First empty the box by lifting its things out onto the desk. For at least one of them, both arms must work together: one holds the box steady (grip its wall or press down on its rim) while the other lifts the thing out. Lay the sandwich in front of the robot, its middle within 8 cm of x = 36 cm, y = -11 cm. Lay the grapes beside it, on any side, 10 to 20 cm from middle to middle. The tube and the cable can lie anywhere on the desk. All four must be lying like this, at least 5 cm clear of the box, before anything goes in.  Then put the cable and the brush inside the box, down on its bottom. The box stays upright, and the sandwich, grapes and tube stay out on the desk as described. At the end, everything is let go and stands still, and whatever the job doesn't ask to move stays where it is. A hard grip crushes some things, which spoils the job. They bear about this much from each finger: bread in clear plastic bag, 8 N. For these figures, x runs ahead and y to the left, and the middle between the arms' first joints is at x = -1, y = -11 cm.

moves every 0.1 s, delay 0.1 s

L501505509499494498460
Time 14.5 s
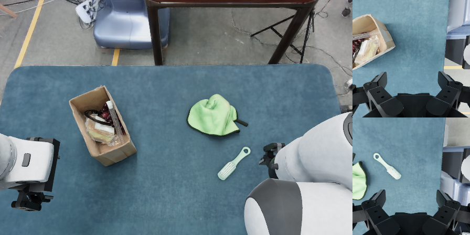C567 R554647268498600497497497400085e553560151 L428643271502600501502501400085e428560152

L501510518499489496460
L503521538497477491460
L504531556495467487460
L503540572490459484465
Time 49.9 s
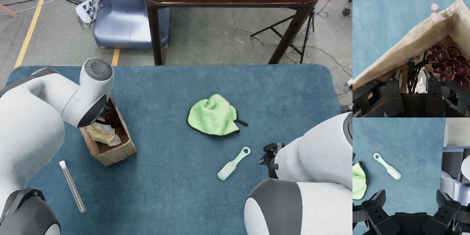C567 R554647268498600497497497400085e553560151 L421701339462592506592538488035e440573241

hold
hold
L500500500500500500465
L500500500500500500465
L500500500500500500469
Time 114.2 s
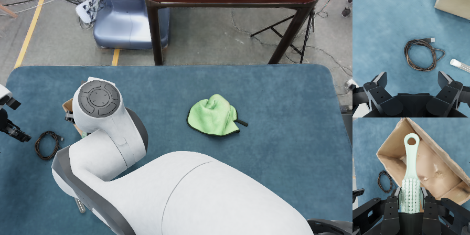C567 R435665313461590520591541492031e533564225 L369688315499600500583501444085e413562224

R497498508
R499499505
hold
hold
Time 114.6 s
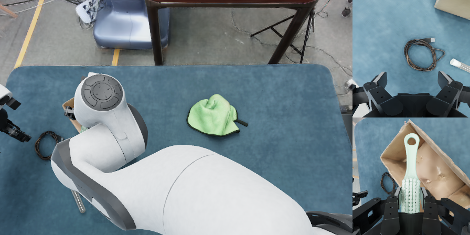C567 R435665316459589520590543493031e533565226 L369688315499600500583501444085e413562224

hold
hold
hold
hold
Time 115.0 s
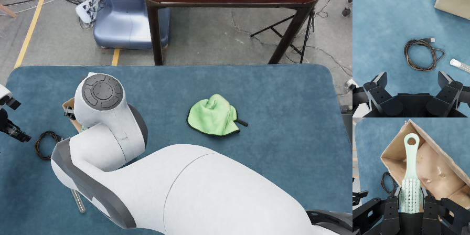C567 R434665316459589519590543493031e534565227 L369688315499600500583501444085e413562225

hold
R500509501 L498501506499501500460
R499519502 L496502512499501499460
R497536504502501500490 L495516514499501499460
R495552506 L494531515500500500463
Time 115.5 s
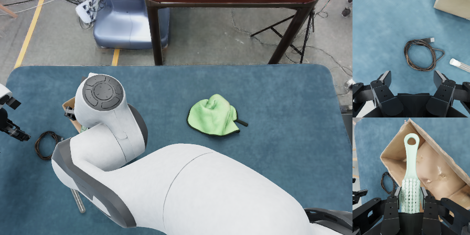C567 R434667316458589519590544492031e533567229 L368687316500600500583500444061e412563226

R494563508 L495551514500500500473
R492568509 L496564515501500500483
R491568511 L496566516501500500492
R489565514 L496562517
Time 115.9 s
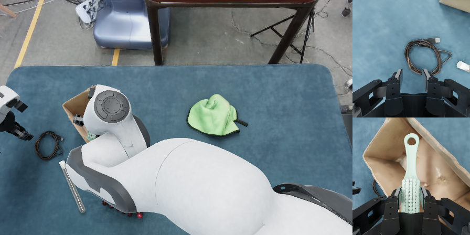C567 R433685317458589520590544493031e529573236 L368701316499600497582499443034e410568233

R488556515 L497549518
R487549515 L498538518503499499500
R488538513 L499528517504499499500
R489530511 L500522516504499499500
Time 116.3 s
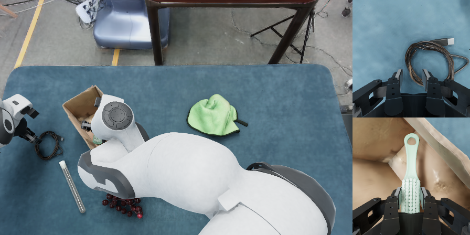C567 R432699319459589520590543493031e525581243 L367713317499600496582499443034e407574240

R491524510 L500515514504499499500
R493520509 L500510513504499499500
R494514507 L501507512504499499500
R495509506 L501505511504499499500
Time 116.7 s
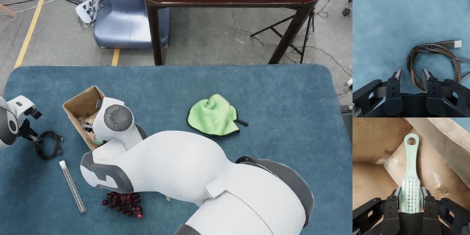C567 R430707321458589520590544493031e523587247 L366717318499600496582499443034e407576243

R496505504 L501505511504498499500
R497503504 L502505510503498498500
R498502503 L501505508503499498500
R498503503 L500504506
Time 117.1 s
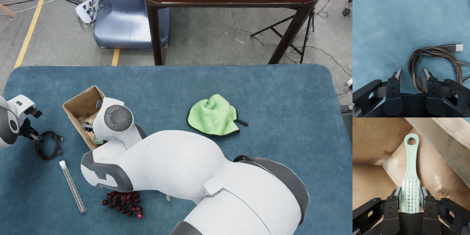C567 R430707322458589520590544493031e522588247 L367717320499600498582500443034e406577243

R498503502 L499503503
R498503501 L498501500
R499502501
L500498499
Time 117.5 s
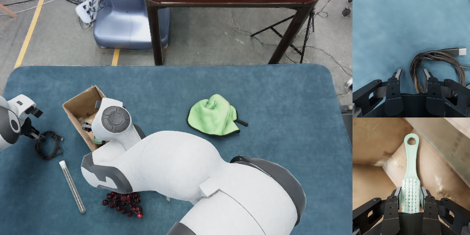C567 R429708322459589521590543493031e521589247 L367718321500600500583500444034e405578244

L501498500
L501498500
L501498499
L501498499
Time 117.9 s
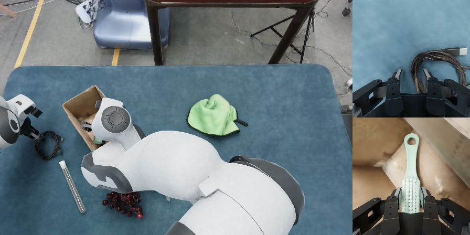C567 R429708323459589521590543493031e521589247 L367718321500600500583500444034e405578243

L501499499
L501499499
L501499499
R500500499500500500514 L501499499499500501466
R500500499500500500510 L501499498499500501466
R500500499500500500510 L501499498499500501470
L501499498499500500480
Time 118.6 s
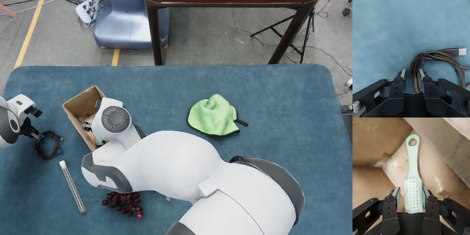C567 R429708323459589521590543493041e521589247 L367718321500600500583500444010e405578243

L500499498499500500490
L500499498499500500490
L500499498499500500490
L500499498
L500499498
L500499498
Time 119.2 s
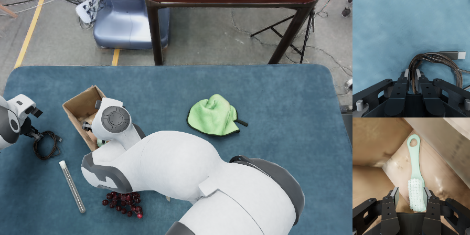C567 R429708323459589522590543493041e521589247 L367718321501600500582499443010e405578243

hold
R502491497
R503482496
R505468493
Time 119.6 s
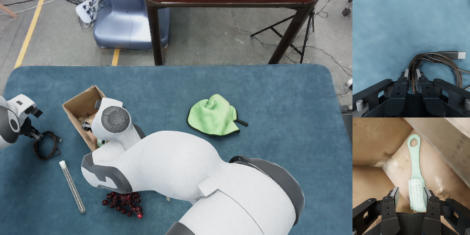C567 R429708323459589522590543493041e521588247 L367718321501600499582499443010e405578243

R508456490
R513438485 L500489500
R518425480 L500478500
R523418477497500497500 L500454500
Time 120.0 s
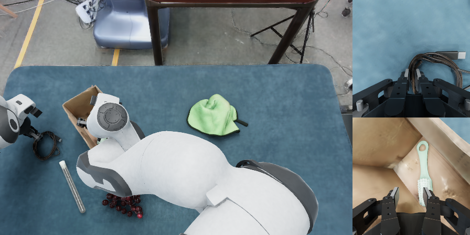C567 R428694322457587524589545494041e524581242 L367716321501600499582499443010e406576242

R527415474497500497500 L501434500
R538429471495502496500 L510419501501501501490
R548444469493504495500 L520411500501502501490
R567465465490508493500 L539416501500505501490
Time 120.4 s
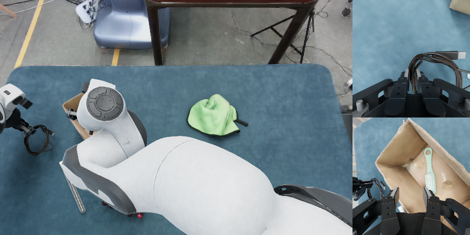C567 R432673319458587524589545492041e531569232 L368700323501600499582499443010e409570235

R581480463488510492500 L554424500500508501490
R591488460487512491500 L567437501500510501490
R595489459487513490500 L574446503500511501490
R595488457488514490500 L580461504500511501490
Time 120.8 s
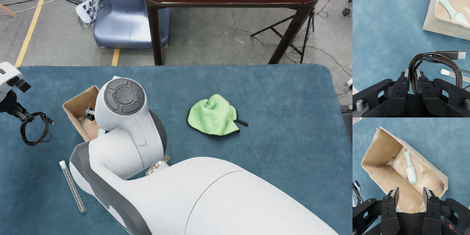C567 R456666312467593518589537474041e539559216 L386673325501600499576499435010e418560223

R594486456489514490500 L583472505500512501490
R593485456489515491500 L585489506500511501490
R592484456489516491500 L585502507500511502490
R590484457490517491500 L574510507500509502490
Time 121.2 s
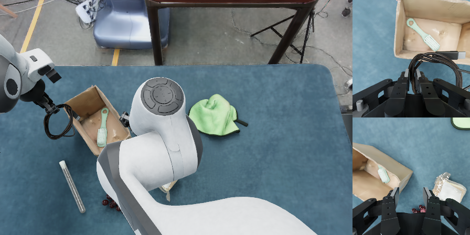C567 R479663304477597513588526460041e543554202 L409665327501600500569499427010e424557217

R586484457491517492500 L564513507500508501490
R574486461492515493500 L544512508501506501490
R564488464493513494500 L529511509501504501490
R547491470495509495500 L513509509
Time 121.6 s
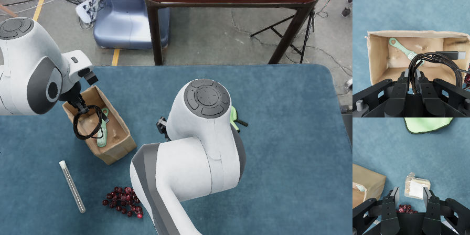C567 R503660296487599508581515444041e545552187 L430667327501600498562498422010e428557218

R535493475496506496500 L504508510
R521496481497503497500 L500507510
R512497485497502498500 L499506510
R507498488497501498500 L499506510
